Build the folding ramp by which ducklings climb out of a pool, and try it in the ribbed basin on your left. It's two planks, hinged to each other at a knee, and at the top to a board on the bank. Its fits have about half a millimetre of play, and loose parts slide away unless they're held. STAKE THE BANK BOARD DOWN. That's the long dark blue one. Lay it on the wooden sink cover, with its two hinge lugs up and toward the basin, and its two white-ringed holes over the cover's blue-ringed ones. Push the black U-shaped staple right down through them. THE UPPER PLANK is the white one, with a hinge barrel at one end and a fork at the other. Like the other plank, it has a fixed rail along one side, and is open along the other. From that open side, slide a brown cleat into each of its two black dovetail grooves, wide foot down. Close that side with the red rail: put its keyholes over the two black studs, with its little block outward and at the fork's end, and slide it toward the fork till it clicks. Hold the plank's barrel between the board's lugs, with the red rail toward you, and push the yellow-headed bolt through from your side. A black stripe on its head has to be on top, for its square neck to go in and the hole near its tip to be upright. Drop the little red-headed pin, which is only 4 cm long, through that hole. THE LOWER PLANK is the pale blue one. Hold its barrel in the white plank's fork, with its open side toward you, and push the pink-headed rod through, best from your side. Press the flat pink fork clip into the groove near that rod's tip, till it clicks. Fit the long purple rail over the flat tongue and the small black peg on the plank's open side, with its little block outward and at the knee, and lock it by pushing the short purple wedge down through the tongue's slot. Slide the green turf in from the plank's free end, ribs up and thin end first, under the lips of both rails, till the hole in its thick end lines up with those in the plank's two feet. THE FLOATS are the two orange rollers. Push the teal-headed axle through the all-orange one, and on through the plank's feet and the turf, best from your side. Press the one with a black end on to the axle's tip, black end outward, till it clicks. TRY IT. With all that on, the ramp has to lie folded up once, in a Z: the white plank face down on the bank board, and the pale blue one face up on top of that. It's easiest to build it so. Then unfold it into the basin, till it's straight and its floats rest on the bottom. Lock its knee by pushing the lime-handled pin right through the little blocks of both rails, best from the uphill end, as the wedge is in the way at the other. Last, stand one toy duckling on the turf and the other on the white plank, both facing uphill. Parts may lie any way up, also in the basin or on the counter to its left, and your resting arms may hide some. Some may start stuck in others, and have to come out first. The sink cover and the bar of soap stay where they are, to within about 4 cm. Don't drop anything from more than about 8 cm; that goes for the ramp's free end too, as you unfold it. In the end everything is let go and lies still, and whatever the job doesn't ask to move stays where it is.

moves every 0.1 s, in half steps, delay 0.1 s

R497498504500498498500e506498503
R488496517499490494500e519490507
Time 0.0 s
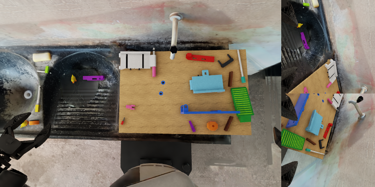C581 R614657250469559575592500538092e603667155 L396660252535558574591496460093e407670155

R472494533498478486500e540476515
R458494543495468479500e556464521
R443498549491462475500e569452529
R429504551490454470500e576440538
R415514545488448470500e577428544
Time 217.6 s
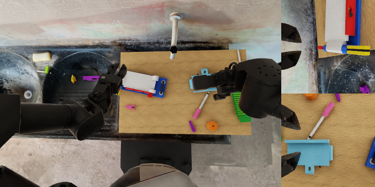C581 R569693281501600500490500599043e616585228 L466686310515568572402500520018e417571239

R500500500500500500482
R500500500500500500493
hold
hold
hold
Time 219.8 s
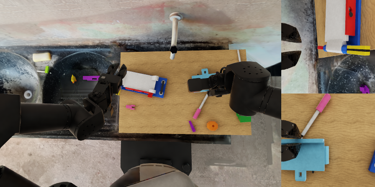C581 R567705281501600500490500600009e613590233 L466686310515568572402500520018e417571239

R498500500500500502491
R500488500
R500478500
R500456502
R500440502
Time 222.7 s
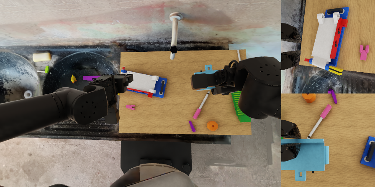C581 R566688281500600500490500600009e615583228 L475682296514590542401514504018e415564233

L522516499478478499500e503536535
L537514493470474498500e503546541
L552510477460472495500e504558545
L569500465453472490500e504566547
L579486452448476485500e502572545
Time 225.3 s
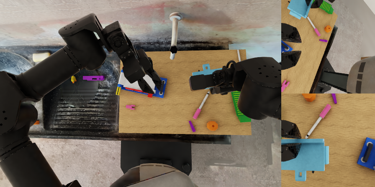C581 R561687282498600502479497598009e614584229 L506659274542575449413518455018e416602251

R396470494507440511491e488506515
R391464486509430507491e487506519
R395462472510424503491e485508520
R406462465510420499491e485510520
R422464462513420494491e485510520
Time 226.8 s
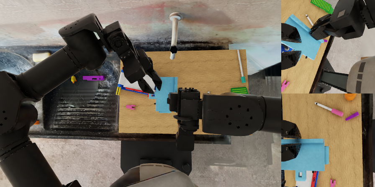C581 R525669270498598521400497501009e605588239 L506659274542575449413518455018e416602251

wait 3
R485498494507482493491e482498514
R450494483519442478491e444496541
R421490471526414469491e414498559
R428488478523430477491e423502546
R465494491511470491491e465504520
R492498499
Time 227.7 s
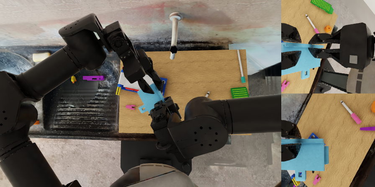C581 R512667266500593538412518455009e594587246 L506659274542575449413518455018e416602251

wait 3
L502504498
L504510497
L505514495
L503514494
L503512494
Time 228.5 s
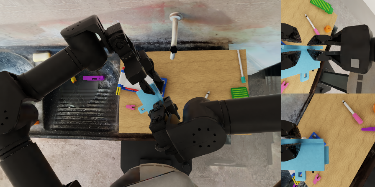C581 R512667266500593538412519455009e593588246 L507660273542575449413519455018e416602251

L503512496
L503510496
L503510496502502500500
L503510496
L501508496
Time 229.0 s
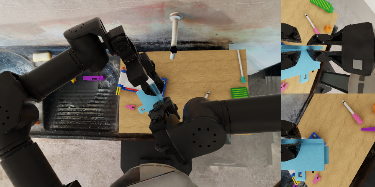C581 R512667266500593538412519455009e593588246 L508662272542575449413519455018e416603251

L501508496
L501506496
L500506498
L500506498
L500508498
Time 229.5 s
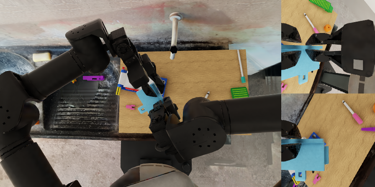C581 R512667266500593538412519455009e593588246 L509663271542575449412519456018e416603252

L500508498
L500508498
L500508498
L500508498
L500506498
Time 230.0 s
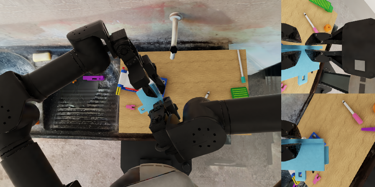C581 R512667266500593538412519455009e593588246 L509664270542575449412519456018e416604252

L501506496
L500506498
L500504500
L498504502
L498504502500500500482
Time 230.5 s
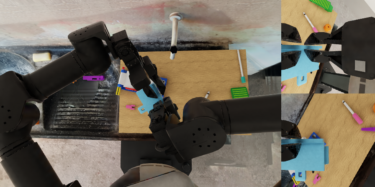C581 R512667266500593538412519455009e593588246 L510664270542575449412519456018e416604252

L498504502500500500482
L498502502500500500489
L498502502500498500491
L498502500500498500491
L500502500500500500491
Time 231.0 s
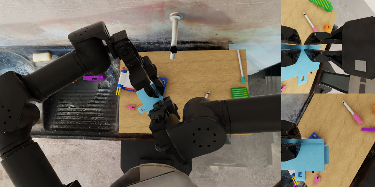C581 R512667266501593538413519455009e593588246 L510665270542575449413519455010e416604252

hold
hold
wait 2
R498500500500500500514
R498500500500500500513
R500500500500500500511
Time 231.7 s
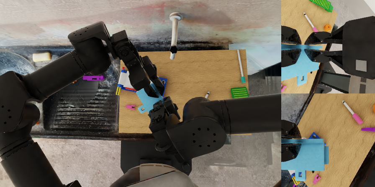C581 R512667266500593538413519455017e593587246 L509665270542575449412519456009e416604252

hold
hold
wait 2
R502472488
R502472488e504496497 Le500498500
R497456490
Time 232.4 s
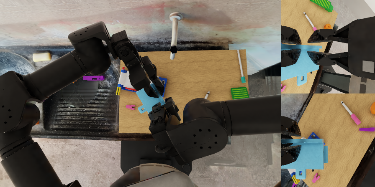C581 R512663265501593538412519456021e594586246 L510665270542575449412519456009e416604252

R500474488
R498486498
hold
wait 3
R532506502490518501500e524500487
R595522502463556507500e574508457
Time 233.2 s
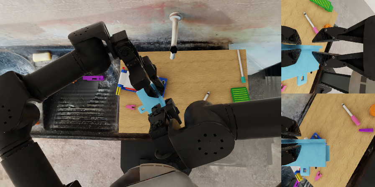C581 R514661263502594535411517458021e598586243 L510665270542575449412519456009e416604252

R629530499445584517500e608516430
R601520499457572517500e589518435
R544508502483534508500e538510469
R508502501496508501500
hold
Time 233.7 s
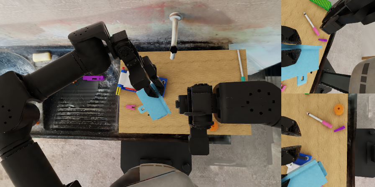C581 R533665262502600506400502498021e612589233 L510665270542575449412519456009e416604252

hold
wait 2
R512520504494510503500e511516495
R540570505478532511500e535552482
R577632496461556517500e559588463
R606672474452568514500e566600444
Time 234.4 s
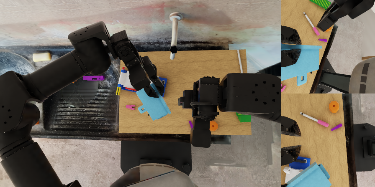C581 R540677263494600492402495519021e617596230 L510665270542575449412519456009e416604252

R613670452455564508500e556590439
R583620452467544504500e537558452
R536554472486520500500e515524478
R507512493
hold
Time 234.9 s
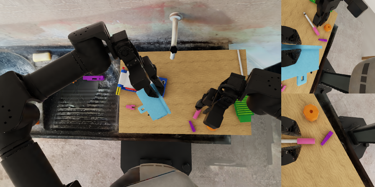C581 R556701256485595474413500550021e626610221 L510665270542575449412519456009e416604252

hold
hold
R497512496500500500511
R493522491500500500511
R492528485498500500508
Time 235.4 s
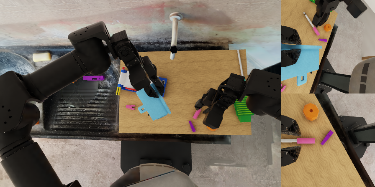C581 R556703255484595474413499550029e626610221 L510665270542575449412519456009e416604252

R494526485
R494526485
R494528487
R495520489
R497518492
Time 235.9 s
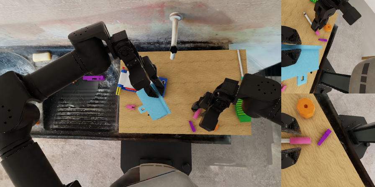C581 R555709253484595473414500550031e625612222 L510665270542575449412519456009e416604252

R495520493
R497514494
R501506496
R500502500500500500468
R500502500500500500468
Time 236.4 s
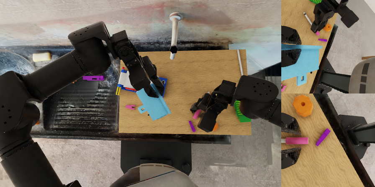C581 R554712252484595473413500550022e625613223 L510665270542575449412519456009e416604252

R500502500500500500478
R500502498500500500484
R500502498500500500484
R500502500500500500484
R500490500
R500480500
R500456500
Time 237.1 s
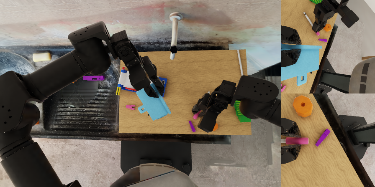C581 R554711252485595473413500550016e625612222 L510665270542575449412519456010e416604252

R499438504
R497430506
R497430506
R497456506
R499484506
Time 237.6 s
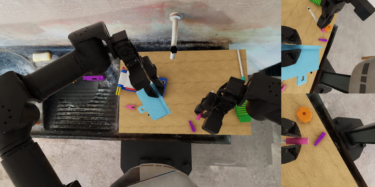C581 R554697251485595473413500550016e627609219 L510665270542575449412519456010e416604252

hold
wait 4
L493508519492486497491e488512496
L471532569474452486491e464544485
L422574629456412478491e432578467
L364618660450392481491e418594449
